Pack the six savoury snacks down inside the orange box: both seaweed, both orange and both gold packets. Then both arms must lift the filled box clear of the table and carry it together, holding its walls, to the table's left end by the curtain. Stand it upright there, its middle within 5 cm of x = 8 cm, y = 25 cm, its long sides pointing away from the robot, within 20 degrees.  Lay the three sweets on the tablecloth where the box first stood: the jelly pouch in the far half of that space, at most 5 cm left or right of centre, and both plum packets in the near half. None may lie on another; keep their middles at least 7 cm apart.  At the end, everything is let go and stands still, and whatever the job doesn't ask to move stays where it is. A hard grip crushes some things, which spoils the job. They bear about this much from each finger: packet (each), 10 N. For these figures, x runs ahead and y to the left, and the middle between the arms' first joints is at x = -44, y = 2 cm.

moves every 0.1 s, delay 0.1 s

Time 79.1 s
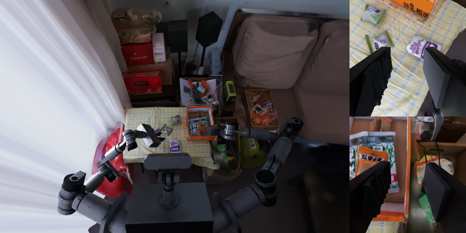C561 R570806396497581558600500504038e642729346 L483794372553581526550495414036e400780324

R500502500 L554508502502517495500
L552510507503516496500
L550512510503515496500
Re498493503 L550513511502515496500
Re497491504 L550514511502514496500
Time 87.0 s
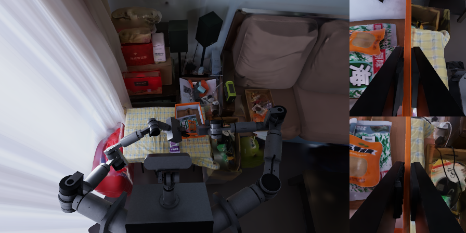C561 R548799394495581558600500509007e620718359 L520799377569572506510499401006e410766337

R452500498500498500500 L453501497502500500500
R452500498500498500500 L454500497502499500500e464518487
R451501497500497500500 L453501497e466517485
R452501498 L453501496501499499500
R452500498500498500500 L454500497
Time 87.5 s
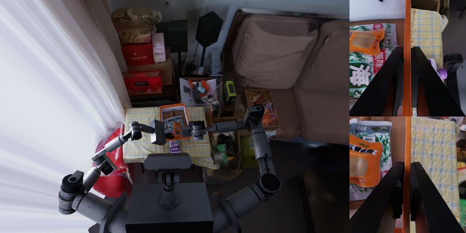C561 R523799393493581558599500513007e597723362 L495799375569572509514499401006e390774331

R452500498500498501500 L454501497502500500500
R452500498500498501500 L453501497502499501500
R452501497499498500500 L453501496
R452500497500498500500 L454500496502500500500e470507479
R452500497500498500500 L453500497502499500500e471507476
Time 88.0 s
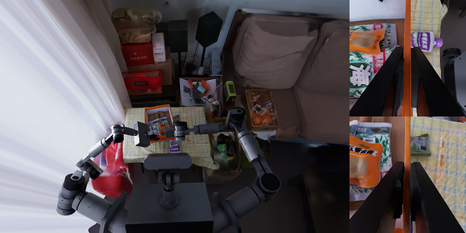C561 R498799391490581558599500517007e574726359 L471799372569572511518497402006e371777323

R452500497500498500500 L454501497
R451500498500498500500 L453501497502500500500
R453502498500498500500 L454501497502499500500
R454503497500498501500 L454503497
R462512497 L462512497502500501500e482503474
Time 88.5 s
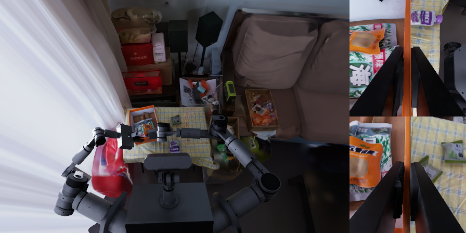C561 R473799390488581558598499521007e553728350 L447800369569571513522497403006e355777311

R470521497499499500500 L473520498503501501500e491508474
R500500500500500500500 L500500500500500500500
R500500500500500500504 L500500500500500500500
R496501501 L504498502
R498501496 L505497502
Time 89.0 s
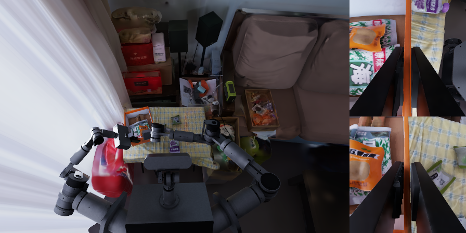C561 R467803391489581558597496523008e545729344 L442804370563576512527492404006e353776311

Re501500501 L503498501
R498499499
R498499499 L501498500
R498500498 L501498500e512509497
R498500498 L502499500e524518494
R498500499 L503498500e528519493
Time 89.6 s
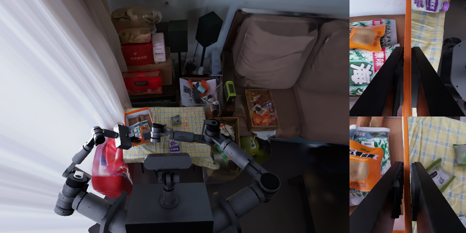C561 R467804391489581558597496523008e545730344 L442803369563577512528492404006e357778311

R499500499 L503498500
R499499498 L503498501
R498499498 L502499500
R498500499 L501498500
R498500499 L501498500
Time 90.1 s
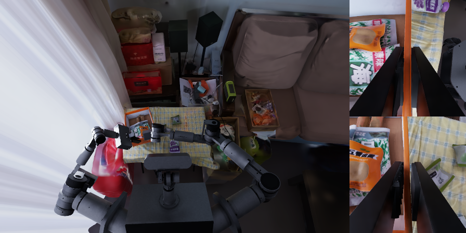C561 R467804391490581558597496523008e545730344 L443803369563577512528492404006e363782309

R498500498
R498500498
R498500498 L502499500
R498500498
R498500499
R498499499 L501498501
R498499498 L501498501
R498500498
R495507500 L498506502504503500500
R492513502499501503500 L495514505506504500500
R491519501499501503500 L493520505506504501500
R492522501 L493523505507505501500
R494520499499501502500 L496521503505505501500
R495518498 L498518501503504501500
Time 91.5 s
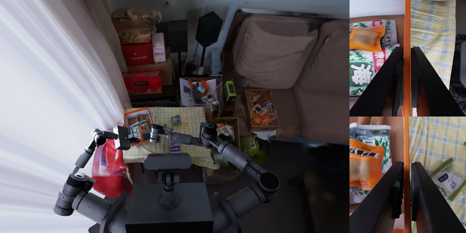C561 R464811394488580558597498523008e542733341 L439812372563576515525498403006e361783305

R497514498 L500513501
R498511497 L501511500
R498507498 L501507499
R498504498e501508498 L501504499
R498501498500500501526e501507499 L502501500501501500525
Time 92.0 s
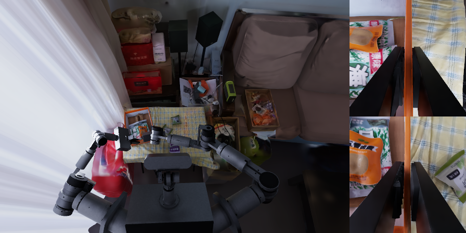C561 R464817393488580558598499522007e541736338 L439817373563576516523501403007e361784302

R498501498499500501526 L502500499501501500525
R499500499500500500507 L500500500502502500507
hold
hold
hold
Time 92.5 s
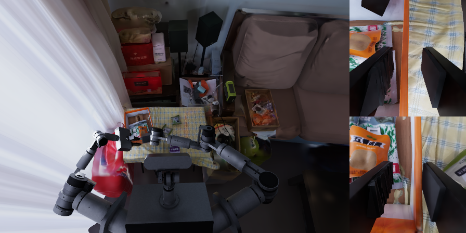C561 R462817391485581557597501523033e541738338 L440817373564575515523500403032e361785302

hold
hold
hold
hold
R502491494 L500491500499499505500
R503481487 L500482500498499509500
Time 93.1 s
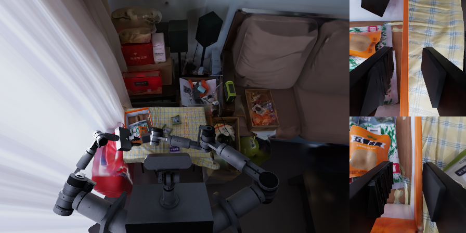C561 R462817391486581557597501522033e542737339 L440817372563576515523500403032e362784304

R507474485 L501475500498500512500
R513472485 L500473500497499514500
R527481498499495499537 L501472497497497515500
R538491510498490498537 L501474493497496515500
R535500516496485497514 L502479491498496513500
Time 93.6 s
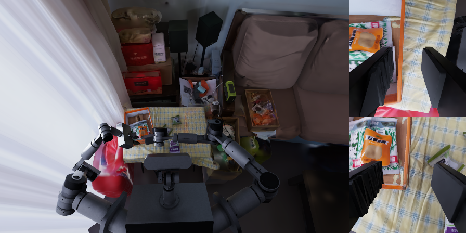C561 R470806385483582555596501528064e552734348 L439805370541591510527498404032e368778320

R524505514495481496500 L502483490499497511500
R519507513495481496500 L501490494499498506500
R517507512495482496500 L502496499
R516507512494481496500
R516508512494481496500
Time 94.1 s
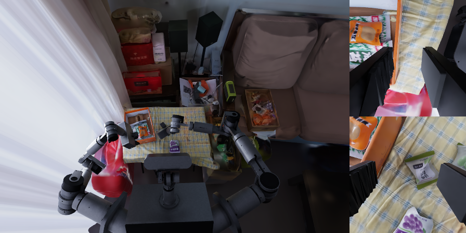C561 R481808392473588539580498560071e572733358 L440799367529595509531500405032e375773329

R517508513495482496500e517506502
R516508511495481496500
R512512511495484497500
R509515511495486497500
R503515507497493498500 Le505504498
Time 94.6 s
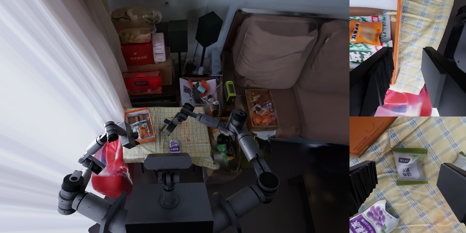C561 R488813399469593521554499584071e578735359 L440799367529595509531500405032e375773329

R497514503 Le505504498
R496508500
R499502499
hold
hold
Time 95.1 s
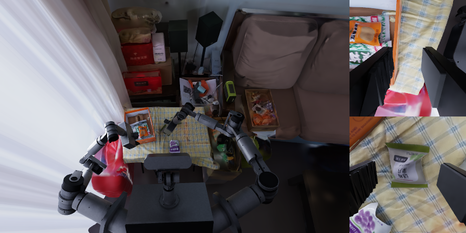C561 R488818400470594518551500586071e575737357 L440799367529595509531500405032e376774329

R496510503
R493521505500499501500
R492525503
R492524503
R493517502
R496511500
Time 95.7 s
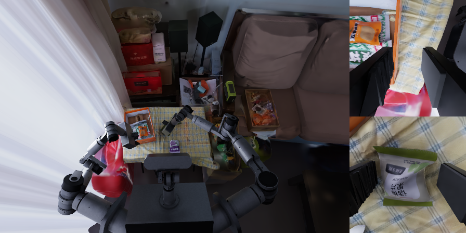C561 R484828402469593518551500586071e569741354 L440799367529595509531500405032e376774329

R498505500
hold
hold
hold
R500500500500499500480
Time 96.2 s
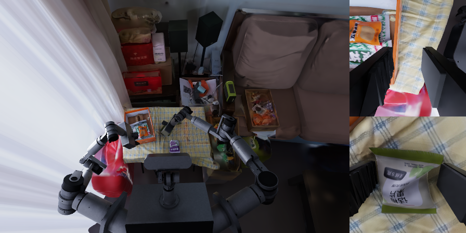C561 R484829402468593518551501586071e567742353 L440799367529595509531500405032e376774329

R500500500500499500480
R500500500500500500492
hold
hold
hold
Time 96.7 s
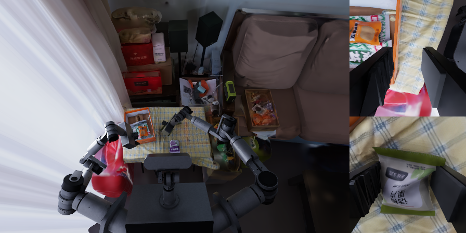C561 R483829403468593518550500586055e568741354 L440799367529595509531500405032e376774329

R500500500500500500506
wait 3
R500487500
R500474500
R510466499501504500500
R521464496501509500500
R537478495501516500500
R547493493500521500500
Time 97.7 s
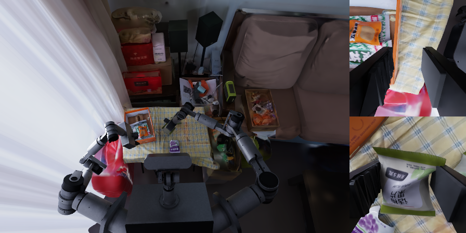C561 R489816401470593521560501580055e577736358 L440799367529595509531500405032e376774329

R553500491500522499500
R552499490501522499500
R552500490501521500500
R552500490500522500500
R550505491500521500500
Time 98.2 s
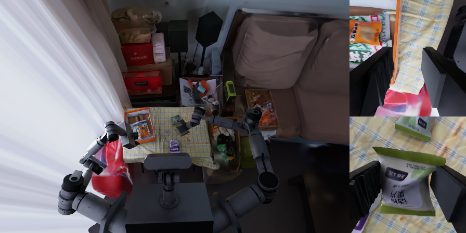C561 R516815396481593532587501549055e599733361 L440799367529595509531500405032e376774329

R547510491500520500500
R530518494500512499500
R512524497500504499500
R504515498e501512497
R501504499e501507498
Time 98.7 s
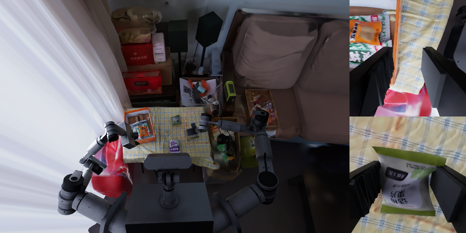C561 R532822394490593535596500527055e609734359 L440799367529595509531500405032e376774329

hold
hold
hold
R501509500
R501517500500501501500
R501516499
